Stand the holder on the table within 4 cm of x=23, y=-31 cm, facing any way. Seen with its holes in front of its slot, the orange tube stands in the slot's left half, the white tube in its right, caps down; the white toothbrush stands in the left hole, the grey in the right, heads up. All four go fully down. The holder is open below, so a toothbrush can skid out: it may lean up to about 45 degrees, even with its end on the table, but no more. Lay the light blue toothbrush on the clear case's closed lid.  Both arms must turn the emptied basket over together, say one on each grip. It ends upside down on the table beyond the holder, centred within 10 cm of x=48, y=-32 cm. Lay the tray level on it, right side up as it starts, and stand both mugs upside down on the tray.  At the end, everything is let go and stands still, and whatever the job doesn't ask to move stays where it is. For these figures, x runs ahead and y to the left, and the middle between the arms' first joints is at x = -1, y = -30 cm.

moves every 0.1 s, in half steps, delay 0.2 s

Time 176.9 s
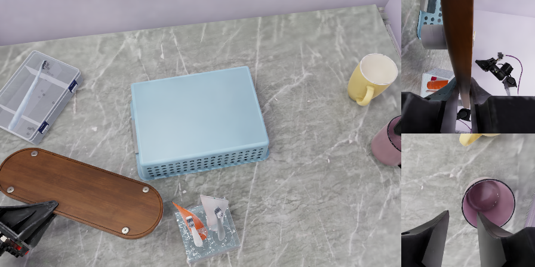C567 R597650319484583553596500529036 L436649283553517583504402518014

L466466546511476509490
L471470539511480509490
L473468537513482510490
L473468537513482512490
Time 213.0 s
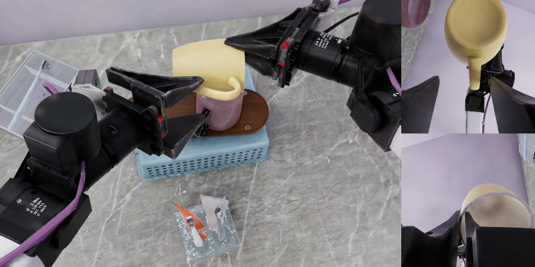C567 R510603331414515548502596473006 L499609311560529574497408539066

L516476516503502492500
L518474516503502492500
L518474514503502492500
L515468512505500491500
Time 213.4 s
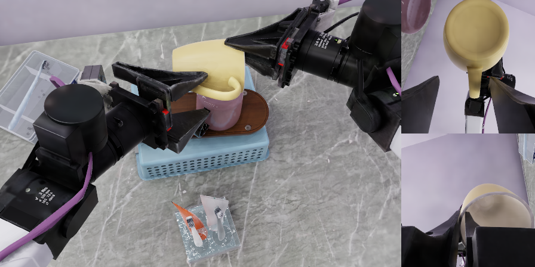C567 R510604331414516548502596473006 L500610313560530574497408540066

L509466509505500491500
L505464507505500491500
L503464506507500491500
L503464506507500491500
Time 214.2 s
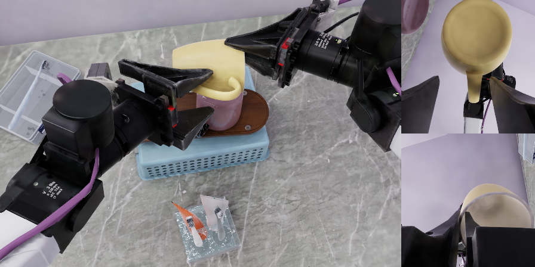C567 R510604331414516548502596473006 L502609314561529573495409540066

hold
L500506498498500500460
L500506498498502500460
L500506498500502500460
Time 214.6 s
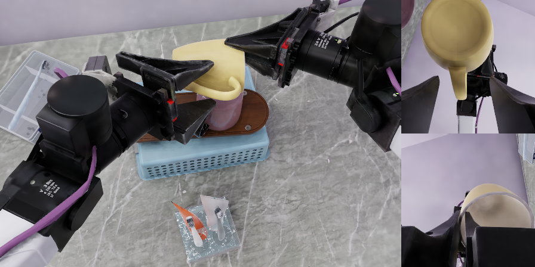C567 R511604331414516548502596473006 L502606315562526574493408538060

L500506498500500502472
L502506498500500502477
R498504498 L500502498500500500488
R498504498 L496502500500498500488
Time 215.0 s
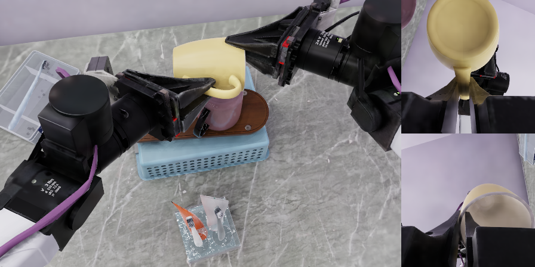C567 R511603331414516549502596473006 L503607315562527573494408539013

R498504498 L496502500500498500488
R498504498 L498502500
R498504498
R498504498
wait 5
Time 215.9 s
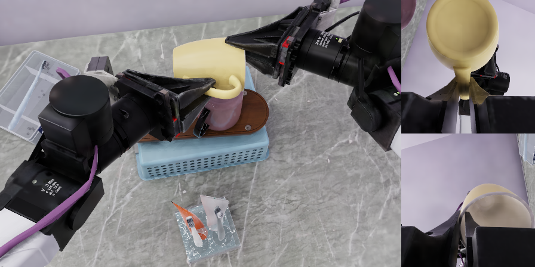C567 R511603331414516549502596473006 L503607315562526574494408538013

hold
R498502498498500500524
R498502498498500500524
R500504498498500500521
R500506500 L500484502
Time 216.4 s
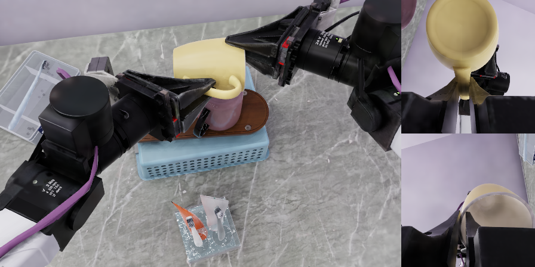C567 R511603331414515549502596474018 L503608314562527573494408539013

R500506498 L500484502
R500506498 L500484502
R500506498 L500484500
R500506498 L500484500
R500506500 L500484502
R525504497 L500484502
R551502496 L500484500
R573500493500500498500 L500484500
R588500488502500496500 L500486500
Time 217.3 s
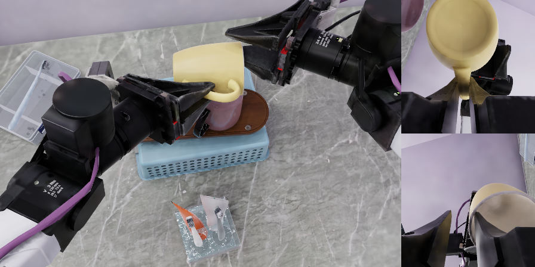C567 R511603331414515548502596474029 L503609314562529573494409541013

R590506485510500487500 L492474483511508511490
R583518480515498476500 L482466464517514524490
R576534473520496464500 L476456449524522535490
R574550471521494456500 L469440438530526538490
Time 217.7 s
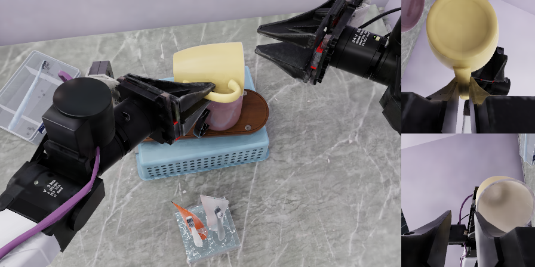C567 R523599330414514550502597477030 L503609314562530573497409541013

R574554471524494451500 L467440442531528540490
R574550471528494449500 L466454450531530542490
R574542471530494449500 L468480462527530546490
R574534469534494450500 L471498470523530547490
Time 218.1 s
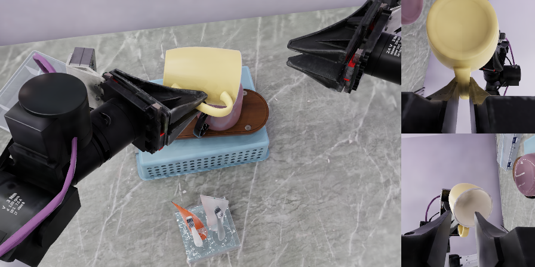C567 R535603326418524551523597490030 L498600306563533571520405526013

R576530469534494450540 L470510480521530547490
R578532469535494448540 L472512484521532547490
R557526479525494461539 L473514493521532547490
R536522488513494473512 L476522499521532547490
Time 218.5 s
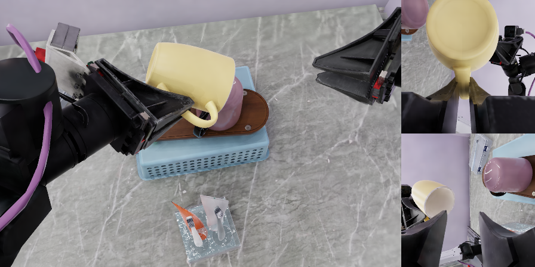C567 R544606322422532555541591505054 L494598303563538568540409514013

R519518496506496485508 L478530501518532549490
R514516502501498490500 L476536501516532548490
R512512503499500494500 L474532501516532548490
R509512505497502494500 L474528501517532546490
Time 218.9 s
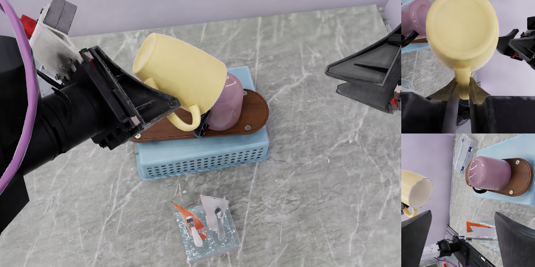C567 R549607319425536556551585514079 L490596303561543566560420497013

R507508505 L474526501517532546490
R507508507 L473526503517530546490
R507510509 L471534505517530546490
R505512509 L469540508516528548490
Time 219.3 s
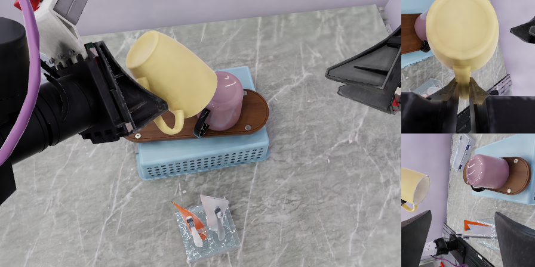C567 R549607318425537555553584515079 L486596302559549563574436480013

R503510506 L466558516516526548490
R502502504 L467572526516524548490
L470592535515522544490
L471612541513522542490
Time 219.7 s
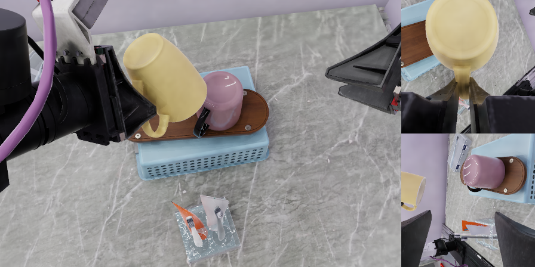C567 R550609319426539555554583513079 L483598302556555562582457464013

L477612540508518533490
L481610544509514529490
L484600550513514524490
L487604555515514522490
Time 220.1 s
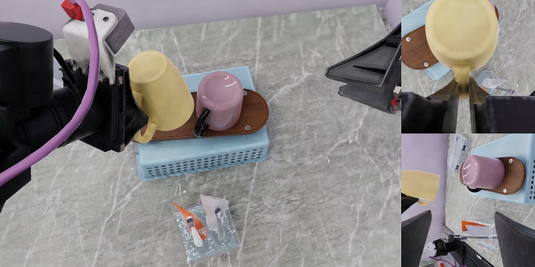C567 R550609319427539555554583513079 L479610305551562560585475453013

L488586547512510516490
L488588547512510516490
L488586547512510516490
L489590545512510516490
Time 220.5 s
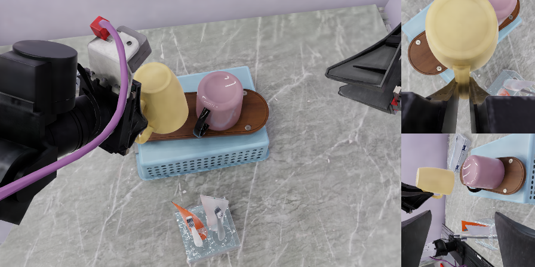C567 R550609319427539555554583513079 L478622309548564560584487447013

L489582539507508513490
L490578531505506511490
L491568527503504506490
L493564521503502504490
